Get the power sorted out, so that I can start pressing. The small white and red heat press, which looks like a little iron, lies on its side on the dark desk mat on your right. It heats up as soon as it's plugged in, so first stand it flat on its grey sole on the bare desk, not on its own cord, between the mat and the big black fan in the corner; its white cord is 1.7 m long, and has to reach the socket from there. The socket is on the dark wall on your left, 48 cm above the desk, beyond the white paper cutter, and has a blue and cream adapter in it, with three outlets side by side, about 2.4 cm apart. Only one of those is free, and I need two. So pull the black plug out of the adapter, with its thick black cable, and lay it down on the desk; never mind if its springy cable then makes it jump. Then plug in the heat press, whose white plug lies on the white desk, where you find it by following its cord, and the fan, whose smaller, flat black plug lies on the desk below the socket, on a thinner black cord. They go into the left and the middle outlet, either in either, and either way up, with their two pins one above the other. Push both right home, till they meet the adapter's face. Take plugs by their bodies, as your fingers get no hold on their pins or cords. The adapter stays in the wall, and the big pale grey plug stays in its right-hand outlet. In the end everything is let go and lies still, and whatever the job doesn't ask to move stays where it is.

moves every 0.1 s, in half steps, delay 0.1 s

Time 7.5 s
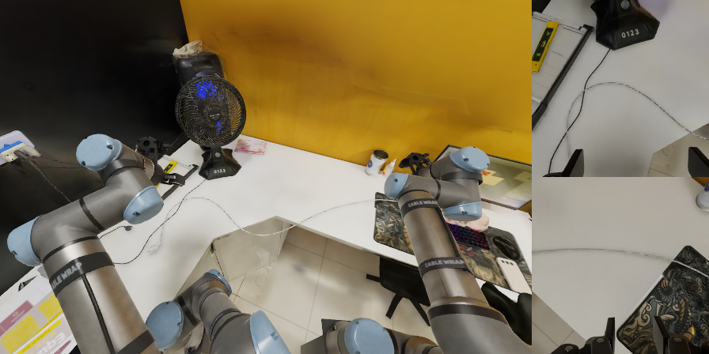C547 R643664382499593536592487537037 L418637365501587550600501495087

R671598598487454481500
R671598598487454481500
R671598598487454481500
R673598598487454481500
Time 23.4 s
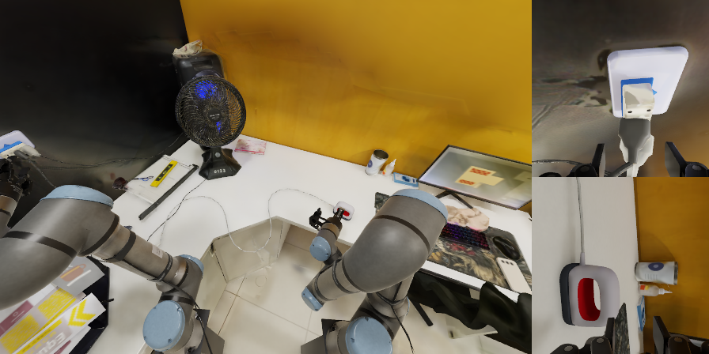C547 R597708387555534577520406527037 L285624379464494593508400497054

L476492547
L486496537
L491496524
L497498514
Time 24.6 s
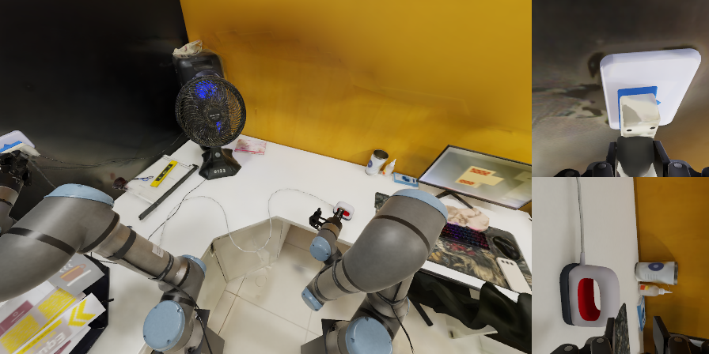C547 R597708387554534577520406527037 L282623385465494593508400497034

L502500500500500500466
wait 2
L512500495
L522500491
L531500487
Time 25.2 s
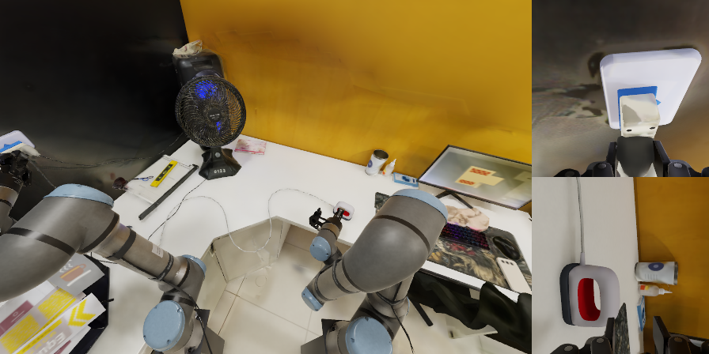C547 R597708387554534577520406527037 L282623385464494593508400497034

L539500482
L561498477500492500490
L577498472500484500490
L600516457486484511490
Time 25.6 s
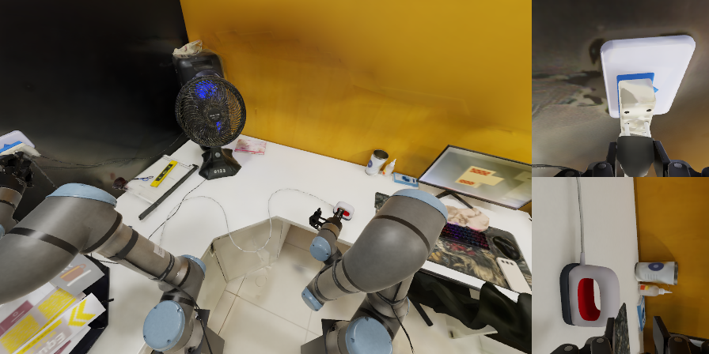C547 R597708387554534577520406527037 L286624383464494593508400497034

L620536447473486521490
L627566434453498534490
L625590426436510545490
L619604425428518551490
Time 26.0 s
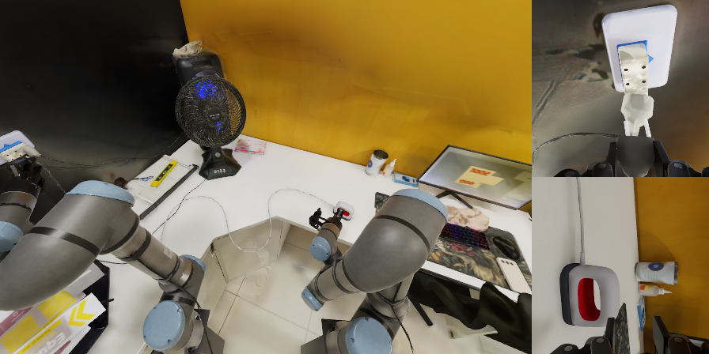C547 R597708387554534577520406527037 L301628376459503591517402511034

L593588440440520543490
L593594438436522545490
L572574453450518534490
L580584444442522539490
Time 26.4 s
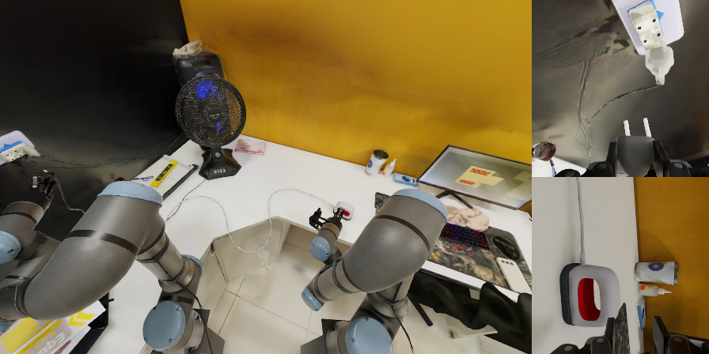C547 R597708387554534577520406527037 L312639369464520591536413534034

L587594438436524543490
L599610429426528549490
L611622421418532556490
L618632417417540558490
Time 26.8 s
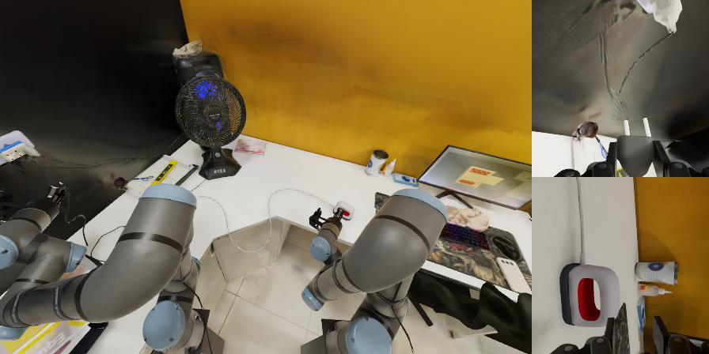C547 R597708387554534577520406527037 L320648363467536587552430549034

L622638414417546558490
L626642414419554558490
L626646414422562556490
L626648416428572551490
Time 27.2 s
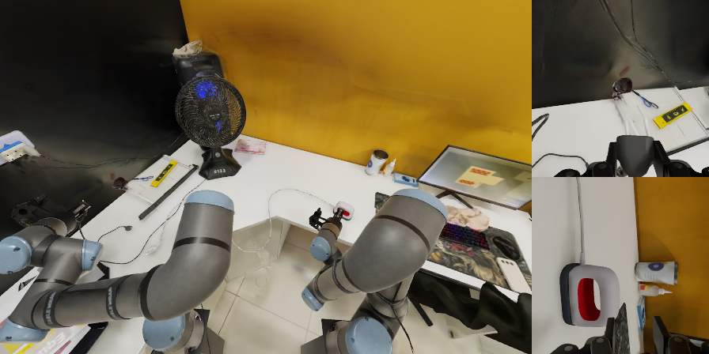C547 R597708387554534577520406527037 L336666351470559575578469555034

L626650418434578547490
L625650420442586539490
L623650424445592533490
L619648429453598526490
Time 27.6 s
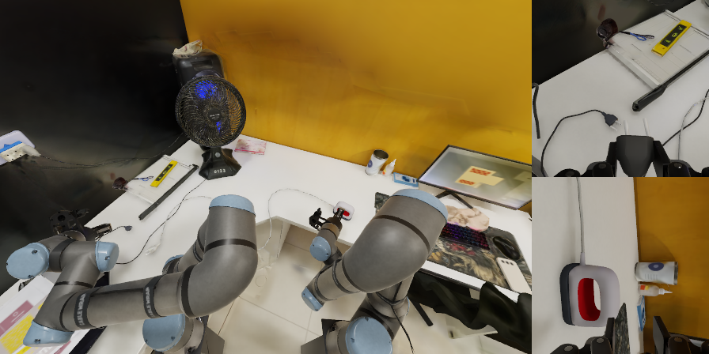C547 R597708387554534577520406527037 L351684342481574565595498530034

L615644433457602520490
L613642435461606514490
L609638437462608508490
L609638437464608506490
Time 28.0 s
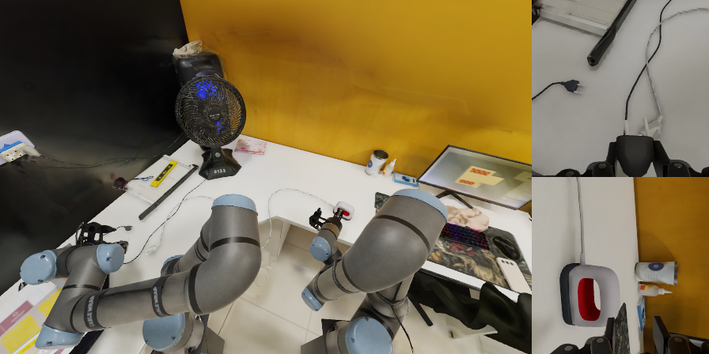C547 R597708387554534577520406527037 L362699335497583555599508493034

L607636437464608504490
L603640439466606504490
L599642439466602502490
L576638453474580501490
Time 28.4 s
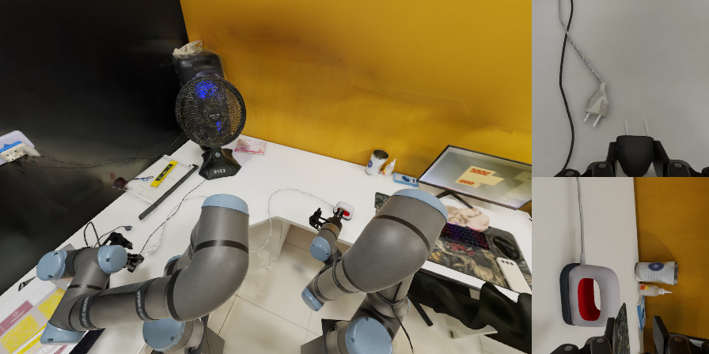C547 R597708387554534577520406527037 L376718326519591536583505445034

L556634465482558501490
L535618478488536501490
L521604487494520500490
L514574493496510500490
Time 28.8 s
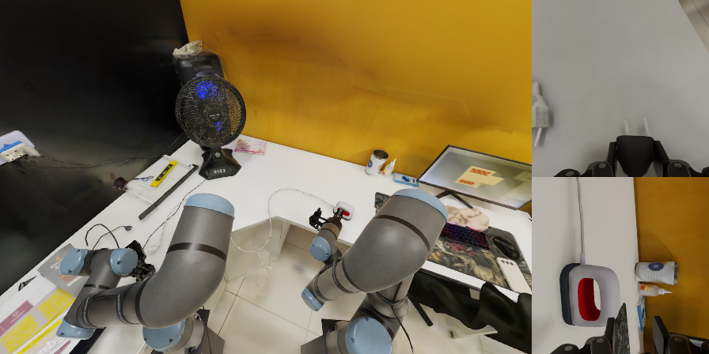C547 R597708387554534577520406527037 L382731323525594525569501427034

L508548498
L506526498
L504514500
L504506500
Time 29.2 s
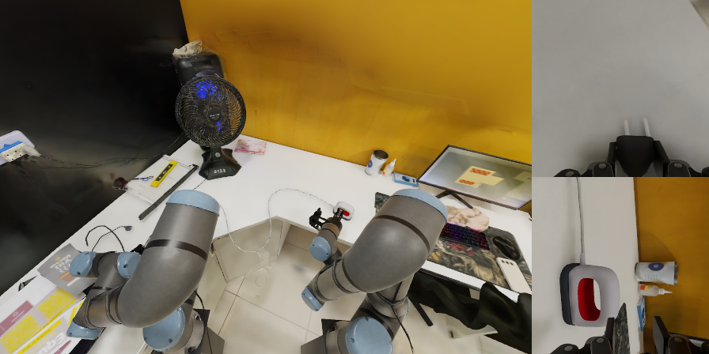C547 R597708387555534577520406527037 L383738322526594523566500425034

L504504500
hold
hold
hold
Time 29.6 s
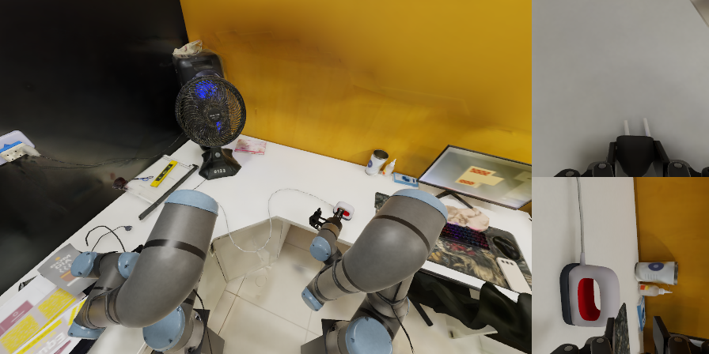C547 R597708387555534577520406527037 L383739322526594522566500425034

hold
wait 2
L498498500500500500520
L498498500500500500520
L498498500500500500520
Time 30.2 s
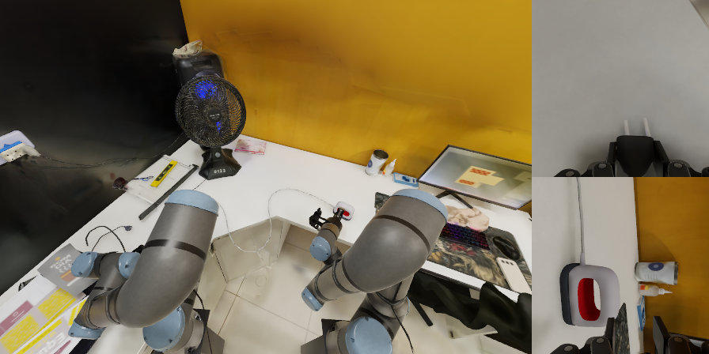C547 R597708387555534577520406527037 L384739322526594522566500425034

L498498500500500500520
L498498500500500500520
L498498500500500500505
hold
